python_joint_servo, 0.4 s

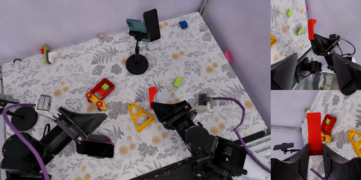R joints 47 52 31 1 37 79, 272 -120 220, 95 14 -27, -18 -43 -89, 25. L joints -22 65 47 4 35 -66, 275 66 285, 53 -83 -20, -13 -31 94, 65. Camera 149 -6 782, 33 -10 -94, -30 -95 0
right.servo_j([0.815, 0.906, 0.539, 0.018, 0.642, 1.380])
right.gripper.move(0.025)
left.servo_j([-0.379, 1.132, 0.816, 0.066, 0.615, -1.145])
left.gripper.move(0.065)

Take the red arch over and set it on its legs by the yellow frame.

right.servo_j([0.994, 0.823, 0.448, 0.287, 0.805, 1.561])
right.gripper.move(0.000)
left.servo_j([-0.531, 1.342, 0.706, 0.682, 0.673, -1.557])
left.gripper.move(0.056)
